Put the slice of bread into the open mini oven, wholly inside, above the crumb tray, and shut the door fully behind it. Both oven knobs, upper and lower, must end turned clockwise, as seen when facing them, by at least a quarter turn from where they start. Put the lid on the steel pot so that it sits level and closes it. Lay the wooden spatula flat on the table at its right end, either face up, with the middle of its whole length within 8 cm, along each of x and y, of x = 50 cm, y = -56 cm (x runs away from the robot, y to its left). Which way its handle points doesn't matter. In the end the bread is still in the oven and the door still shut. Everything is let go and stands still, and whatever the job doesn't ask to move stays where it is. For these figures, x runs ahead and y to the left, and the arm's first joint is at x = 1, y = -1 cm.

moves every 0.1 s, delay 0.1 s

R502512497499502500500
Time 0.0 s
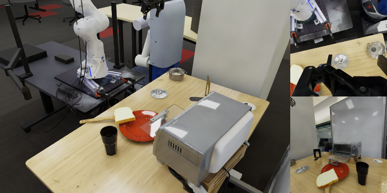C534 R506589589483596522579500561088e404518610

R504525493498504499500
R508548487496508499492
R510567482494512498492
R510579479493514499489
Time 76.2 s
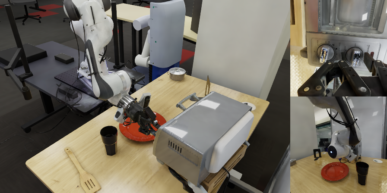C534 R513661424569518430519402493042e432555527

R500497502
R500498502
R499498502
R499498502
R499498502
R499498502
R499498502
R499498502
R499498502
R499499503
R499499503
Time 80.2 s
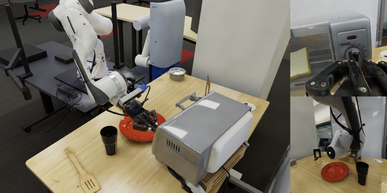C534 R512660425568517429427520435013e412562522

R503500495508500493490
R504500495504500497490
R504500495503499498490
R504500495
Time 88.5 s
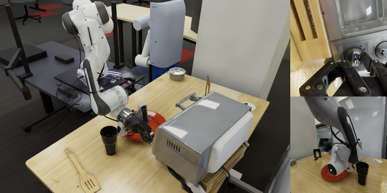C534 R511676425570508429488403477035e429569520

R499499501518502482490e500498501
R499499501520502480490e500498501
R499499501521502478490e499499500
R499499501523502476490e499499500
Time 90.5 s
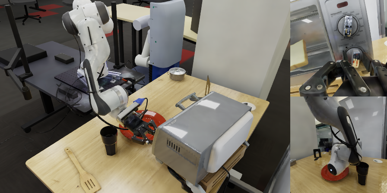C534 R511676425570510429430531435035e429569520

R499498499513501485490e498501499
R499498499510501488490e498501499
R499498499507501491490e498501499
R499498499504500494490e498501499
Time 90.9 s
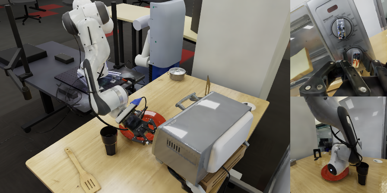C534 R511676425570510429433545440035e429568520

R499498499502500496490
R499498499501500497490
R499498499501500497490
R499498499
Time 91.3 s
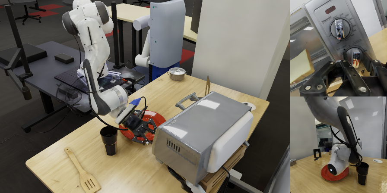C534 R511676425570510429434547441035e429568520

R499498499
R499498499
R499498499
R499498499
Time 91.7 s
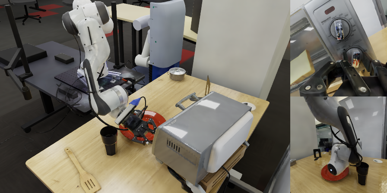C534 R511676425570510429434548442035e429568520

R499498499499500499514
R499498499499500499507
R499498499499500499507
hold
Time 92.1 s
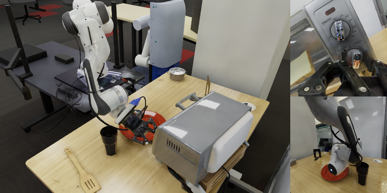C534 R512675425570509429435548441044e429568520

R498503501
R499504501
R499504501
R500503500
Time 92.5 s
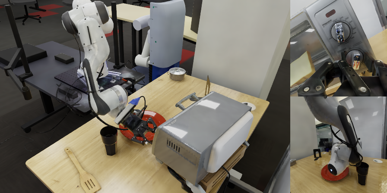C534 R511675425570509429435548441042e429568520

R501502499
R501502499
R501502499
R501502499
R496501504
R492501508
R486499514
R482496518
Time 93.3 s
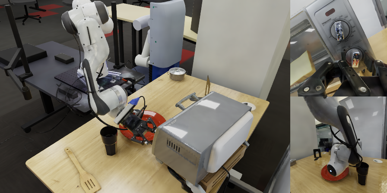C534 R510676427570508429435549442042e428567520

R476489525500500501525
R471481530499500501525
R471477531499500502536e478465515
R472476531499499502526e479465516
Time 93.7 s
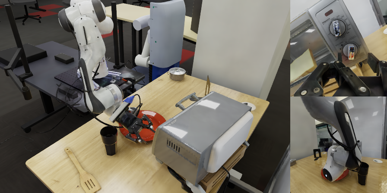C534 R503675433570507429436551442064e424564521

R478478526499499503524
R483482522499500503514
R491486515498500503505
R496490511498499503500
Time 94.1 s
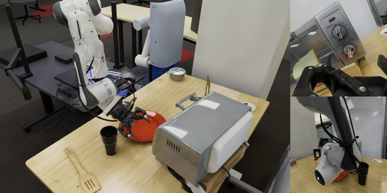C534 R497671438570508429436551443088e420558524

R499492506498500502500
R499494504
R499494502
R498495502498500502500
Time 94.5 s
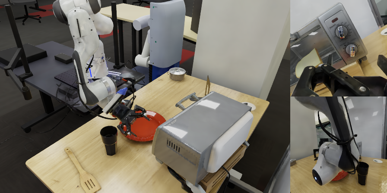C534 R497670440570508429436551442088e420557525

R498495501
R498496500
R499497500
hold
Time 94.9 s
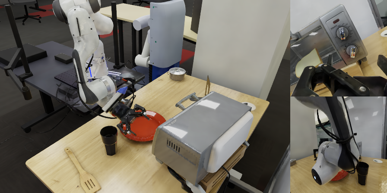C534 R496669440570508429435549441088e420556525

hold
hold
R500502499
R500502499
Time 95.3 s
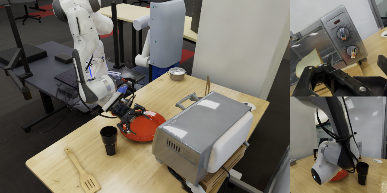C534 R496669440570508429435549441088e420555525

R500502499
R500502499
R500502499
R500502499
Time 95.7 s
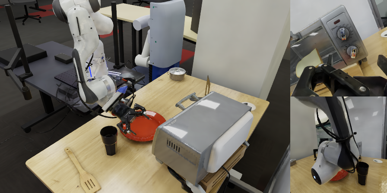C534 R496669440570508429435549441088e420555525

R500502499
R500502499
R500502499
R500502499
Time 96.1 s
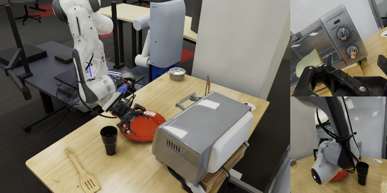C534 R496669440570508429435549441088e420555525

R500502499
R500502499
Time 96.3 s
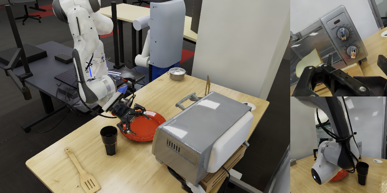C534 R496669440570508429435549441088e420555525

done
